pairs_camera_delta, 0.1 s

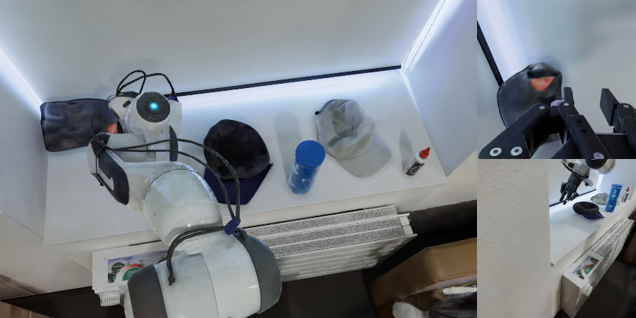R -295 -55 1142, -35 15 93, -3 98 -17, 34. Camera 1154, 0 -46 -89

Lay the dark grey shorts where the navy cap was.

position x=-43 y=-17 z=+52 rotation rx=-8.9 ry=-9.8 rz=+27.5 grip=-1
